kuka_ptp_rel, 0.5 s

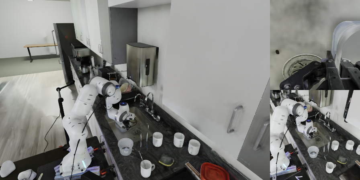R joints 13 32 9 -135 -13 177 24, 487 241 44, 15 14 -98, -16 98 11, 4. Camera -8 -901 1054, 41 81 -42, 89 -46 0

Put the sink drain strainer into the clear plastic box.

PTP_REL {A1 0.46, A2 0.44, A3 -0.37, A4 0.29, A5 0.04, A6 -0.07, A7 0.11}
GRIP(35.1)
